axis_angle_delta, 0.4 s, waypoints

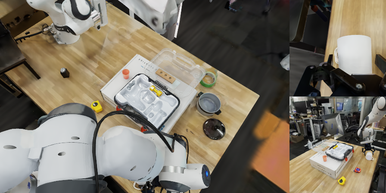R 312 -323 39, -37 49 -79, 92 10 -38, 89. Camera 269 -351 1001, 36 28 -89, 62 -78 1

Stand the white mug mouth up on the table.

position: 0.0 -0.1 -0.1; rotation: -0.80 -0.59 0.07 0.4; gripper: 4.9
